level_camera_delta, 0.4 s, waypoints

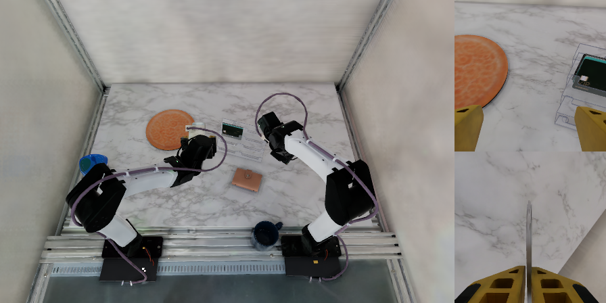R 243 830 489, 44 83 35, 58 -55 59, 3. L -94 817 535, 5 46 89, 100 -6 -3, 68. Camera 954, 1 86 51, 100 -1 0

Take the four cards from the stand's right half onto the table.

R530531498509560482497 L585539494452526515480
